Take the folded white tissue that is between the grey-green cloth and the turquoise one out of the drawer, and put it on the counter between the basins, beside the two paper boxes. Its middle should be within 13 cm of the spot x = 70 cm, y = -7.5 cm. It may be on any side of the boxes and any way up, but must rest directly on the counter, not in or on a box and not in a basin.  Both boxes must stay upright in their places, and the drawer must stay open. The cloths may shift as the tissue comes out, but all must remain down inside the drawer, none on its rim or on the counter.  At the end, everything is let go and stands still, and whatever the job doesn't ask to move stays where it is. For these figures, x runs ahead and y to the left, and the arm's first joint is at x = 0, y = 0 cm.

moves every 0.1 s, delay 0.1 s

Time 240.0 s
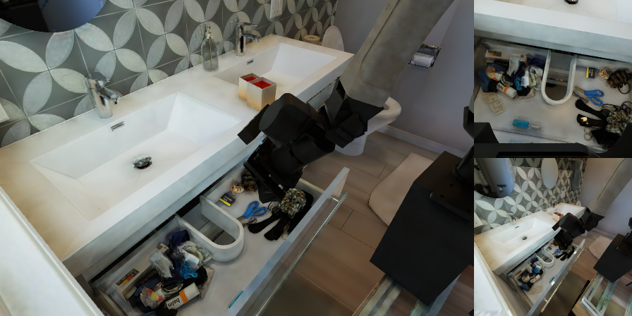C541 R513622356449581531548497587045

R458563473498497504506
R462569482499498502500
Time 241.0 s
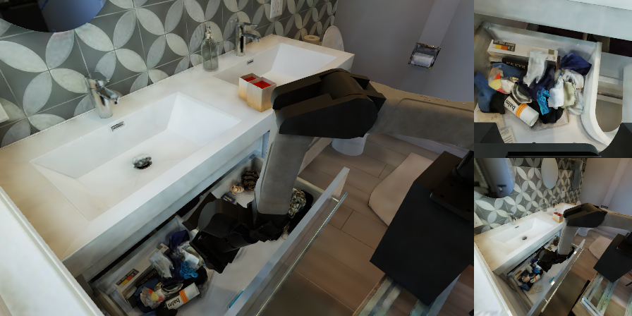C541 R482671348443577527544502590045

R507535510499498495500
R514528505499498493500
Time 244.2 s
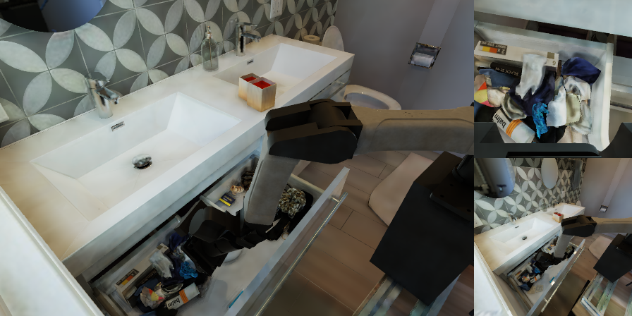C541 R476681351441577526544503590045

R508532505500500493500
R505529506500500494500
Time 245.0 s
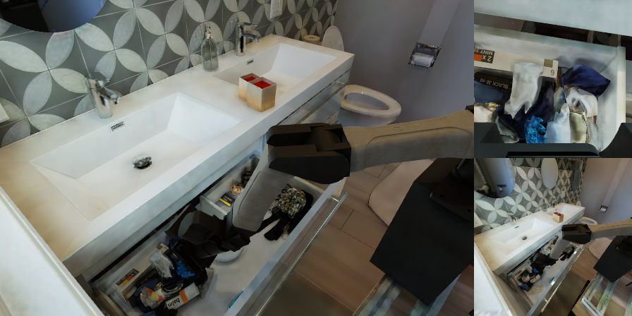C541 R468689355441576527545503589045

R506514504500499493500
R507514503500499493500
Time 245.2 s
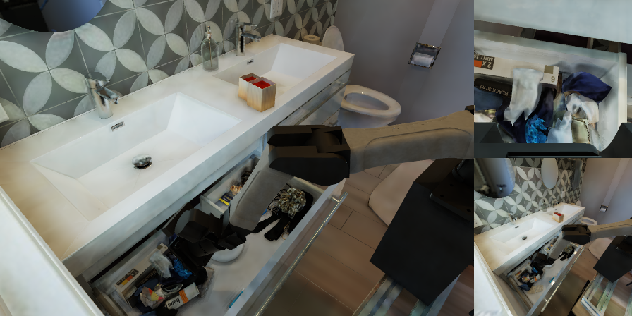C541 R466689356441576527545503589045

R508513502500499493500
R508513502500499494500
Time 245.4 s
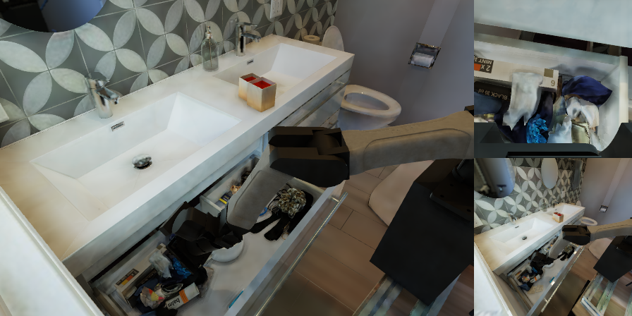C541 R465689357442577527545503589045

R510514501499499494500
R512514501499499494500
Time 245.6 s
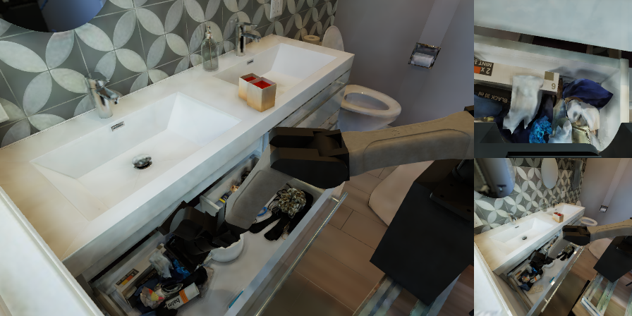C541 R464688357442577527545503589045

R514514500500499494500
R514514500500499494500
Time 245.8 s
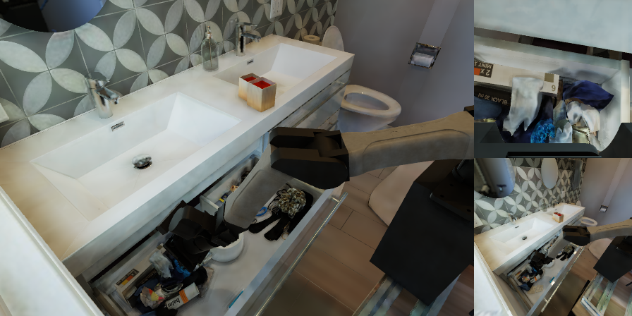C541 R464688358442577527545503589045

R513514499500499495500
R513514499500499495500
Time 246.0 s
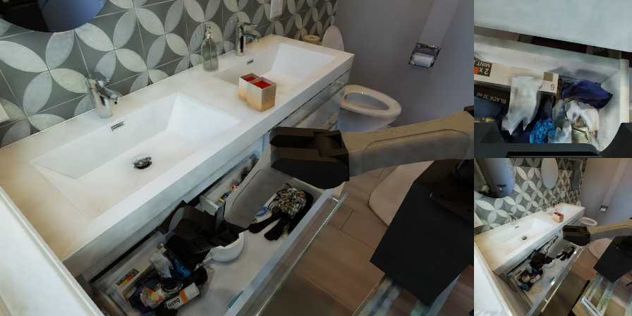C541 R464689358443577527545503589045

R512513499500499496500
R512511499500499496500
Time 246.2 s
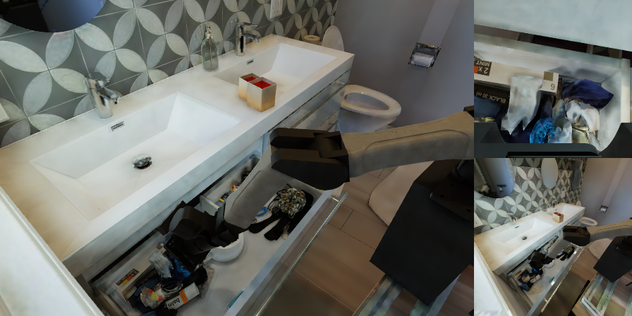C541 R464689358443578526545502590045

R512510499500500496500
R511509499500500496500
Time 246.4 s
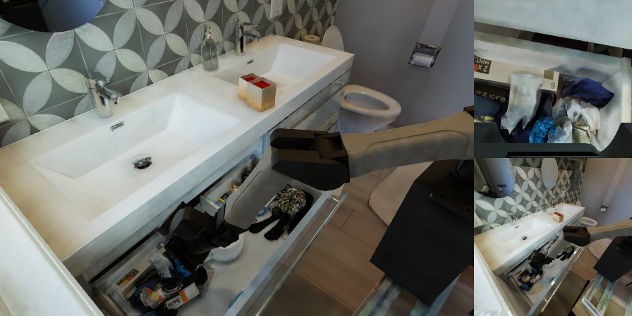C541 R464690357443578526544502590045

R510508500500500497500
R508507500
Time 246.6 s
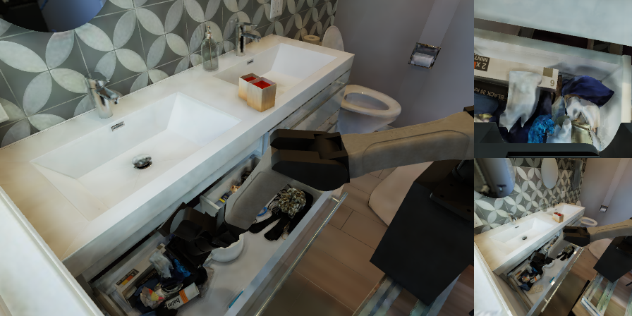C541 R465690357444578526544502590045

R507505500
R506505500
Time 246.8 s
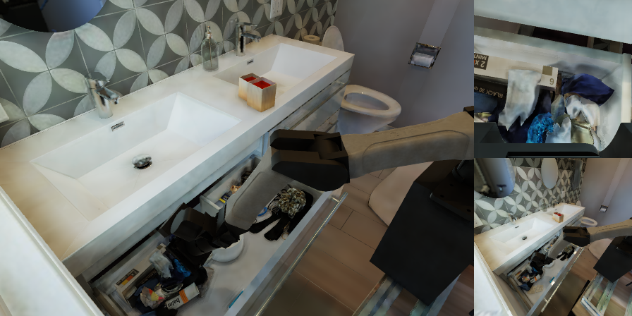C541 R465691357444579526544502590045

R506504500
R505503500
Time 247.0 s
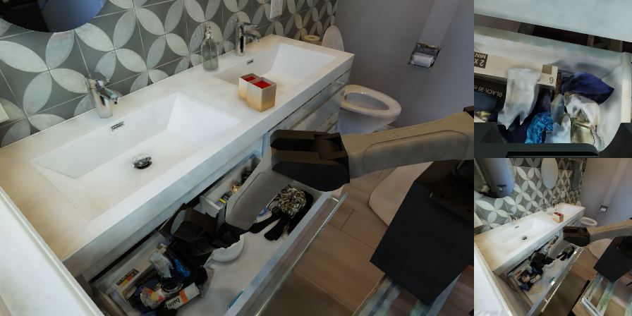C541 R466691357444579526544502590045

R504503500
R503502500
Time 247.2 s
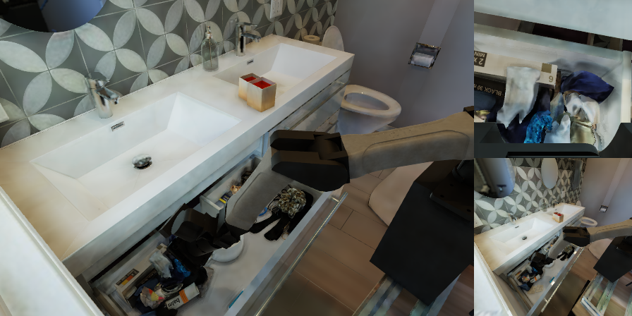C541 R466691357445579526544501590045

hold
hold
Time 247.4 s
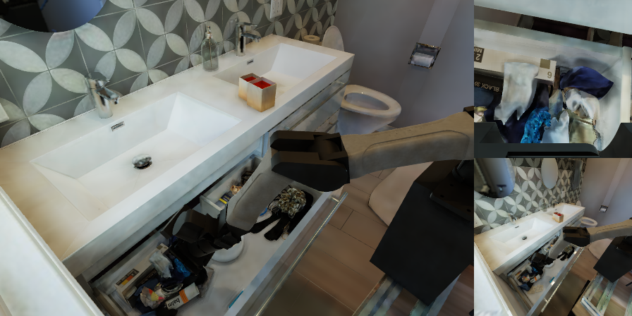C541 R467692357445580526544501590045

R498498500
R496497500
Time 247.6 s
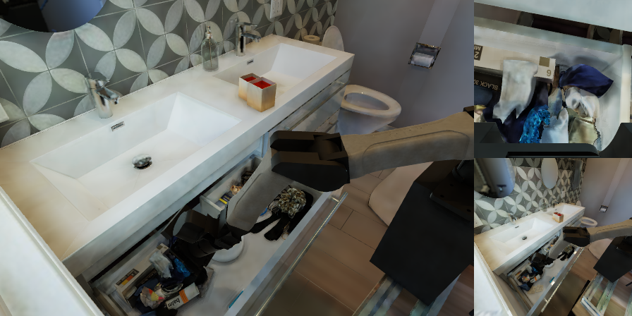C541 R468692357446580526544501590045

R496497500
R495497500
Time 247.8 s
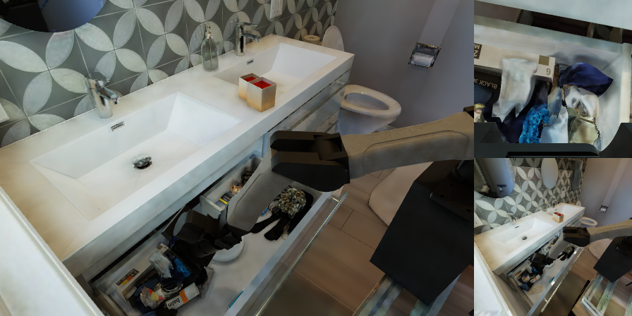C541 R468693357446580526544500590045

R495496500
R495496500
R493495501
R491495502
R491495502500500501495
R491495502500500501495
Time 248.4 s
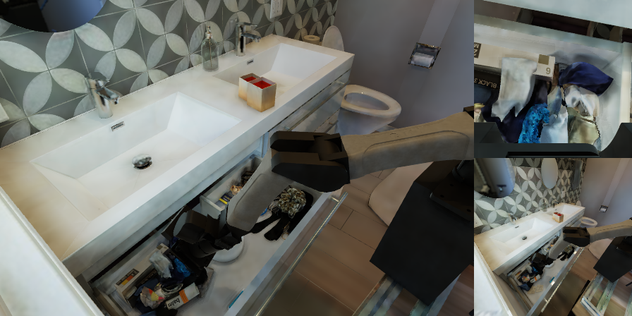C541 R468693357446580526544500590044

R493495502500500501495
R491493502500500502495
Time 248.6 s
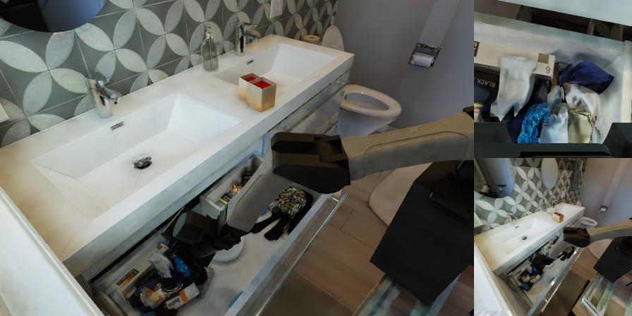C541 R469694357447581526544500590038

R489491502500500503495
R487490502500500504495
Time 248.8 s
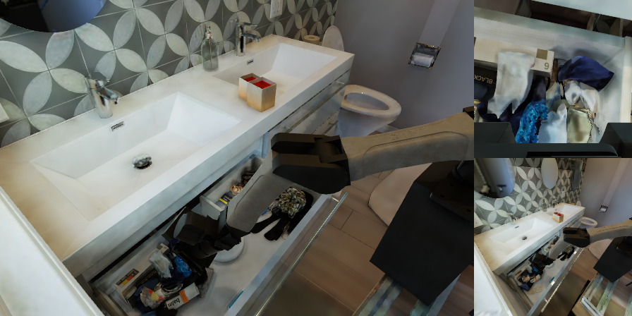C541 R470694357449582526544499590032

R485488502500500505495
R487489501500500504495
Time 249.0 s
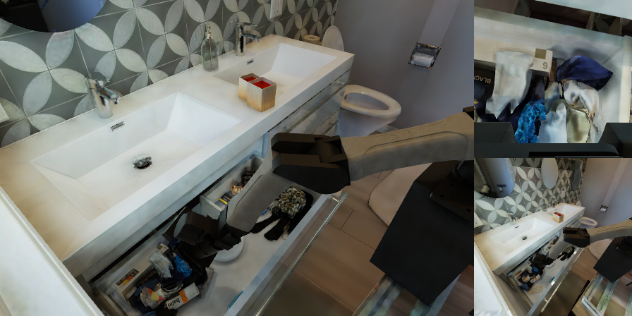C541 R469694358449582526544499590030

R489491500500500504495
R489491500500500504495
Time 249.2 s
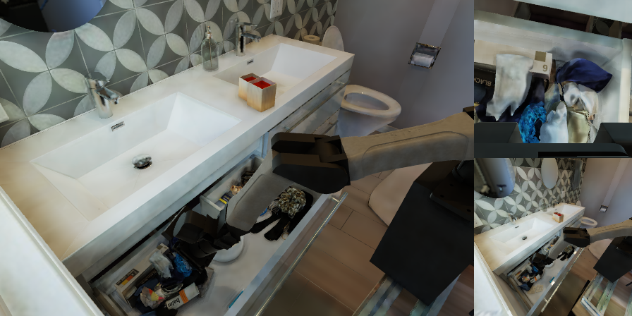C541 R469694358448582526544499590027

R489491500500500504495
R488490500500500504495
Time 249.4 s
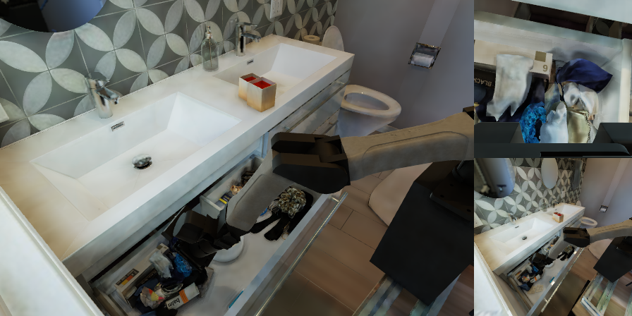C541 R469694358448581526544500590025

R487489500500500504495
R487488500500500504495
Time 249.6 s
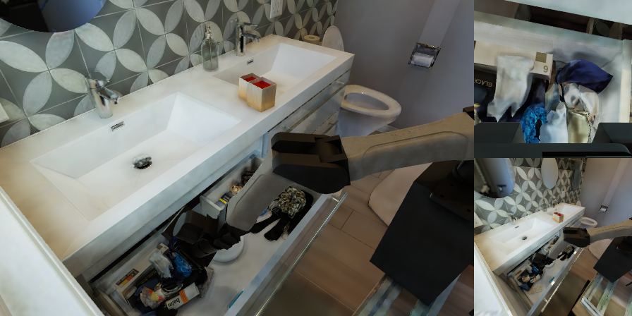C541 R469694358448581526544500590024

R486486501500500504508
R486485501500500504500
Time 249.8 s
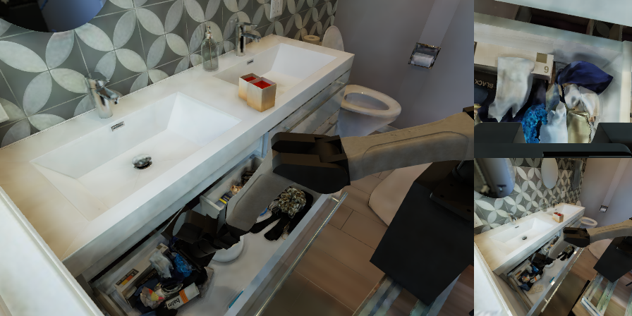C541 R468694358447581526544500590023

R484484501500500504500
R483482501501500505500
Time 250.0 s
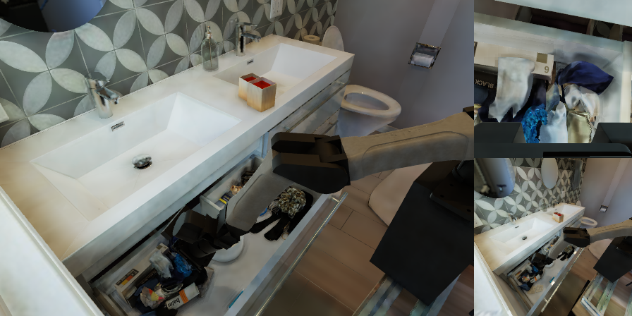C541 R468694358447581526544500590024

R482481501501500505500
R483475502501500505500
R483469502501500505500
R484460503501500504500
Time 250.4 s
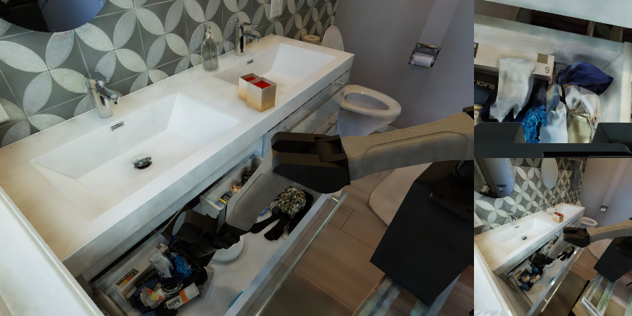C541 R468693358447581526544500590024

R484455503501500504500
R487449503501500504500
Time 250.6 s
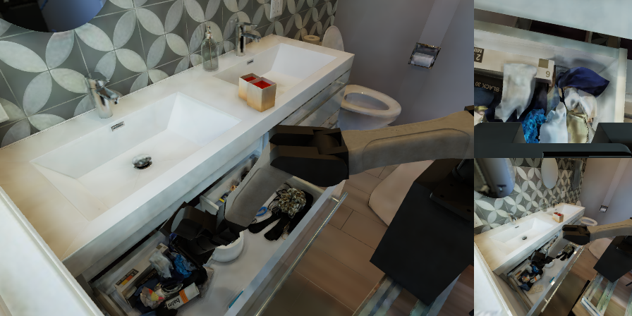C541 R467689358447581526544500590024

R491448502500500503500
R496444501
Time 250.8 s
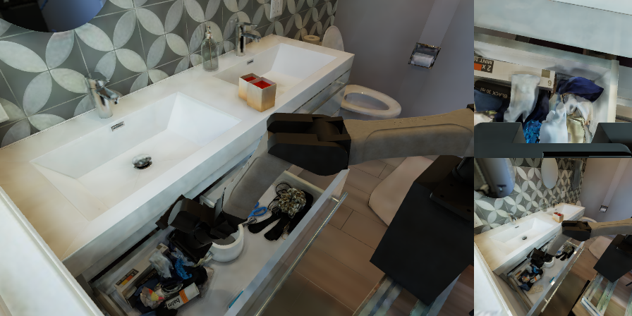C541 R466682358446580526544501590024

R499442500
R503444498
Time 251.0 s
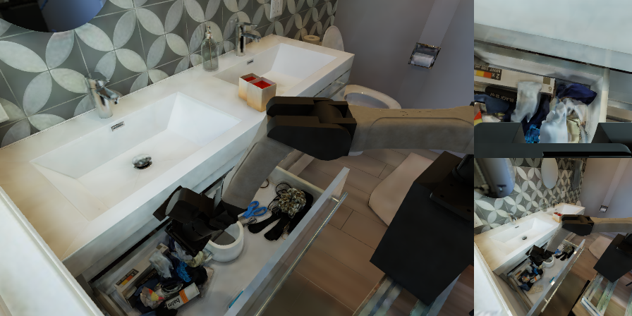C541 R466674358446580526544501590024

R504446497500500501500
R503455496
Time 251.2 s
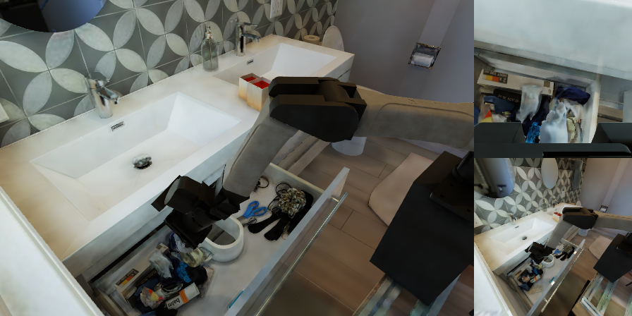C541 R467665358446580526544501590024

R505465496
R505479496
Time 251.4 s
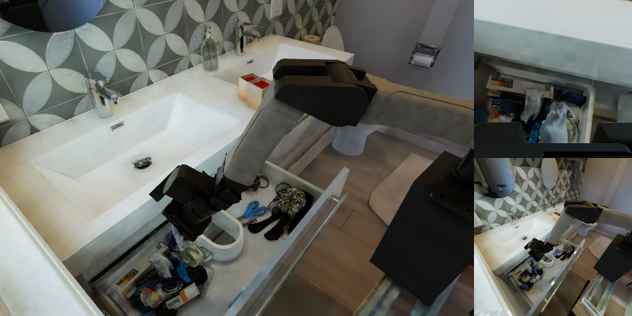C541 R466658358444579526544502590024

R507491496
R507497497
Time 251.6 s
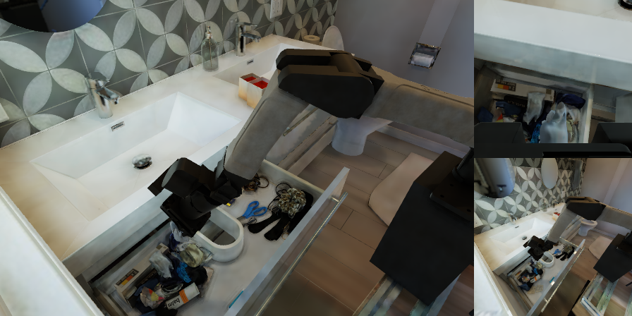C541 R466655358444579526544502590024

R507498497
R507498497
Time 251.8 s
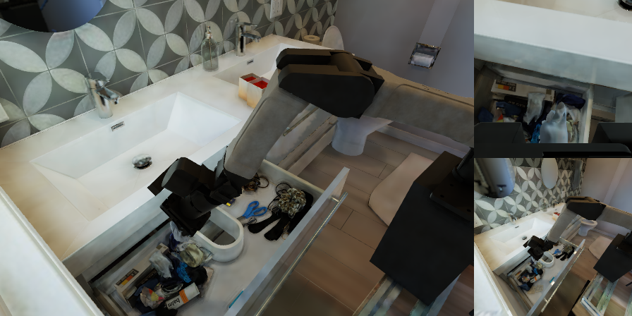C541 R466655358444579526544502590024

R506498496
R505497498
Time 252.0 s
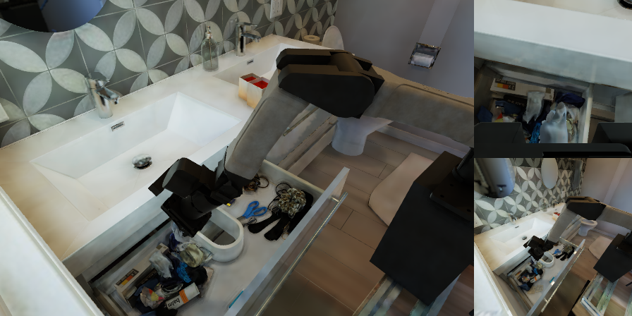C541 R467655358444579526544502590024

R502496499
R500495500
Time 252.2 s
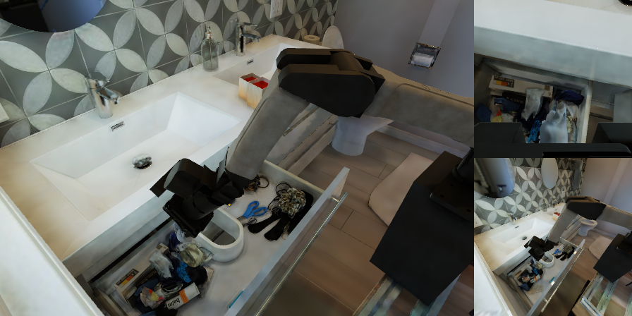C541 R468656358445580526544501590024

R500497499
hold
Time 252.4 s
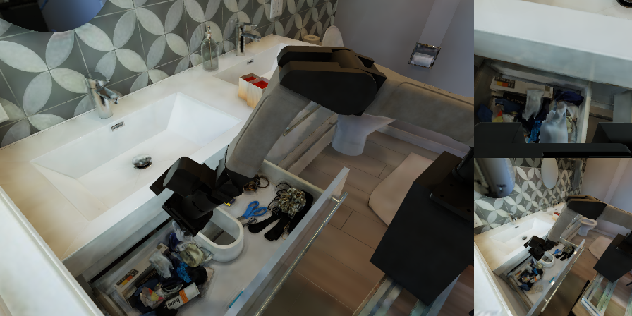C541 R467654358445579526544501590024

R503502500
R503503500
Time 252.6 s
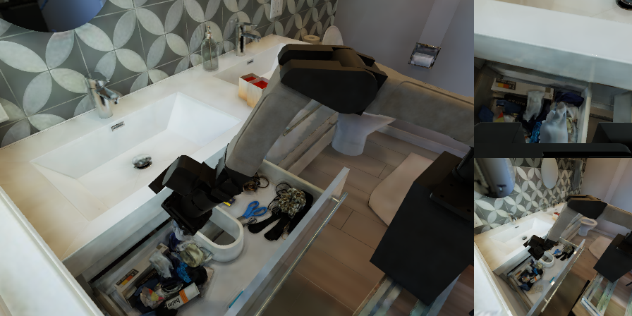C541 R467654358445579526544502590024

R502503500
hold
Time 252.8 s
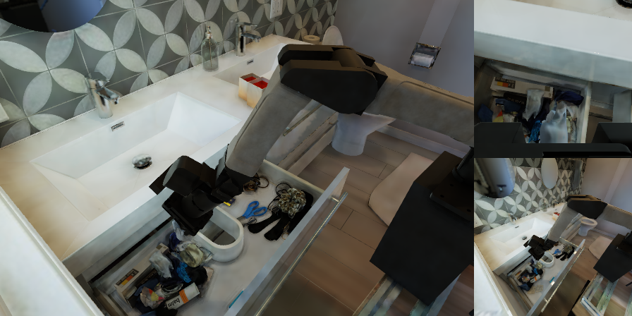C541 R468654358445580526544502590024

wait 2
R502489504
R504477508
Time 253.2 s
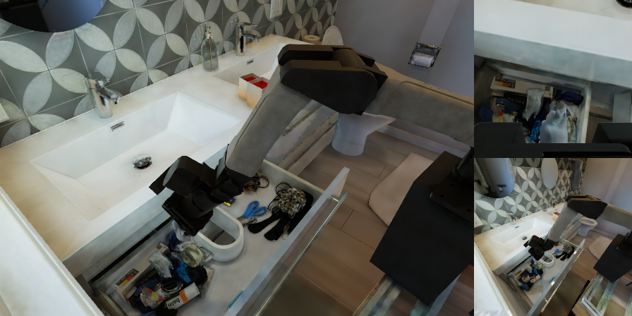C541 R468654358445580526544501590024

R506459516
R503443522501501501500
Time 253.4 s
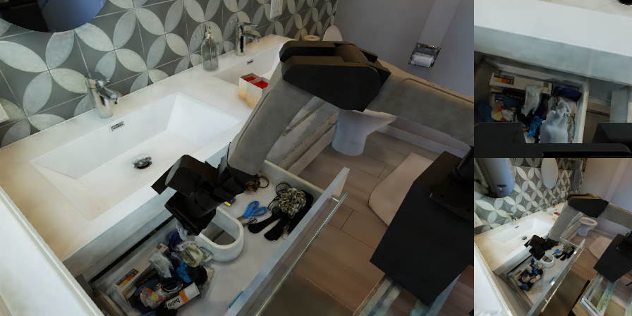C541 R470652358447581526544501590024

R504432534
R509430543500502502500
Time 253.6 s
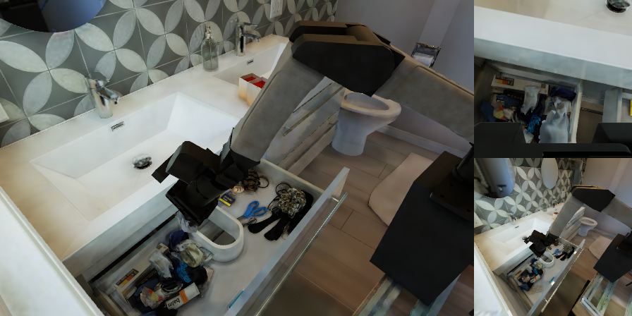C541 R471643360447581527545500589024

R519438552500502500500
R526448555500502498500
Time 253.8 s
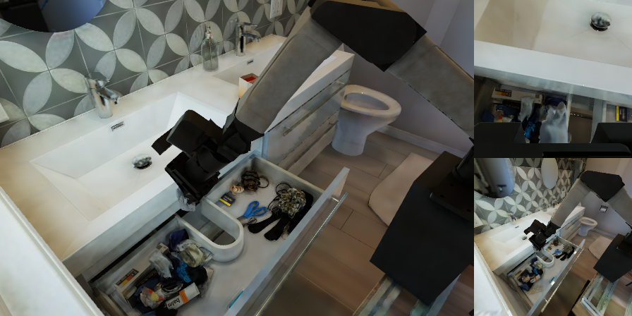C541 R471633365445579528547501588024

R533461559499502497500
R537469560499501496500
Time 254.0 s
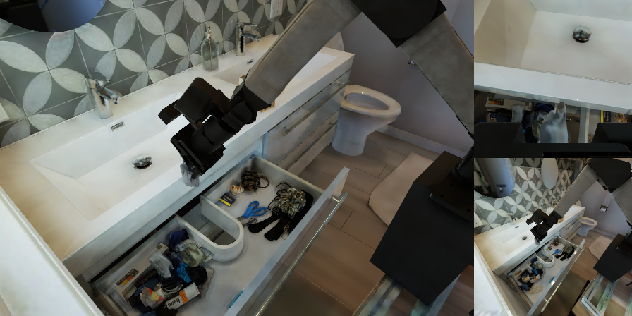C541 R475621378445578531551501586024

R538479563499501496500
R538484565499501497500
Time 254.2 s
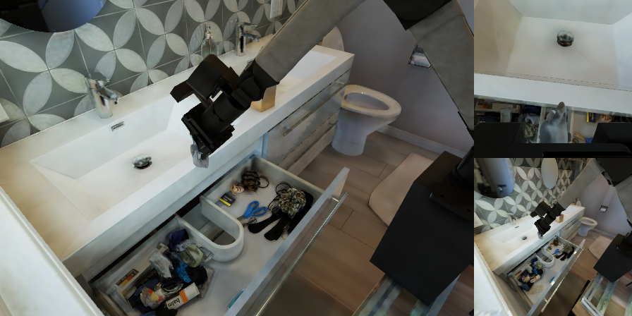C541 R480615389447578533554501584024

R537491566499501497500
R537495566499500498500
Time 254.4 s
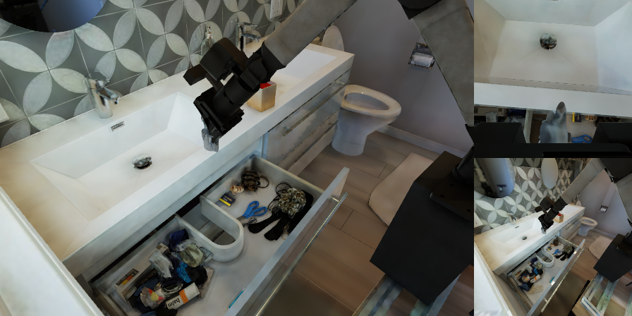C541 R486612401449579535557500582024

R535499566499500498500
R532499567499500499500
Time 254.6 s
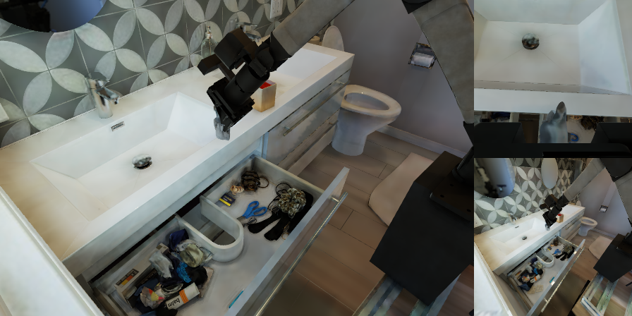C541 R493612412452580537560499580024

R528499569500499501500
R526503571500499501500
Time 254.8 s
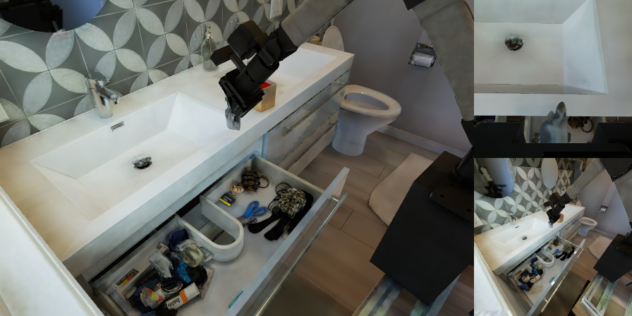C541 R499610424453580538563499578024

R528514565
R530523559497497497500
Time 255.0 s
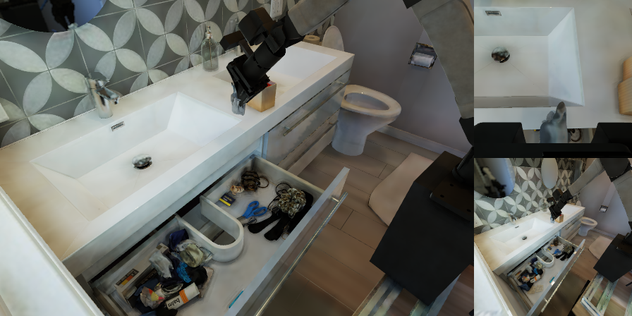C541 R503607437452577542565499576024

R528528548496496497500
R523528542496495497500
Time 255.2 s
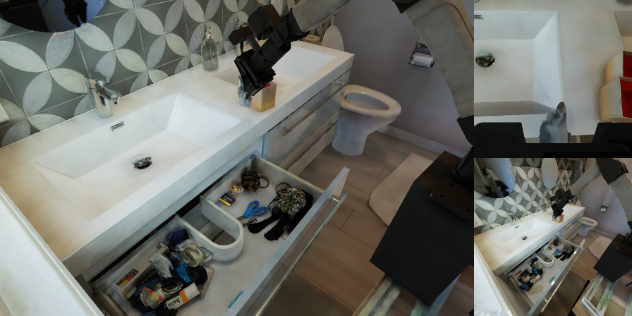C541 R508609448453578542566499575024

R516529533496495498500
R511531528497495498500
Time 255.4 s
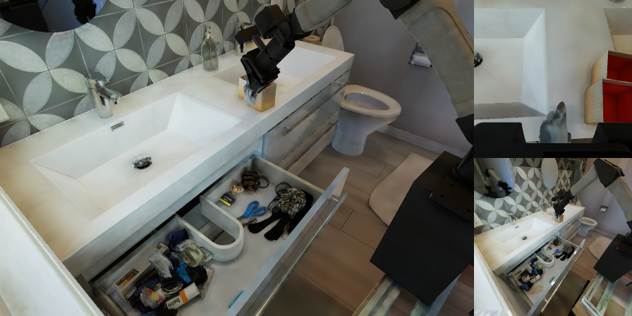C541 R512611456454578542566499575024

R506533517497495498500
R503535509496495498500
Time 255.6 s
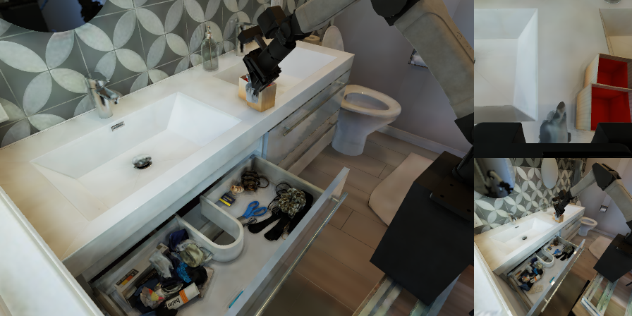C541 R513613461454578542566498575024

R501529502496496499500
R501522499497497499500
